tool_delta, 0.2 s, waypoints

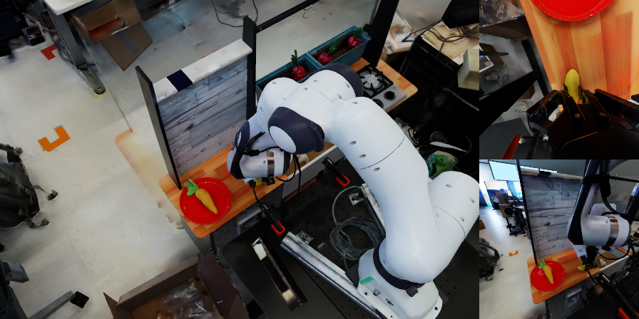R 80 1289 702, 0 100 0, -35 0 94, 28. Camera 1414, 0 85 52, 100 0 0

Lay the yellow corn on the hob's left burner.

R500498456500500500472
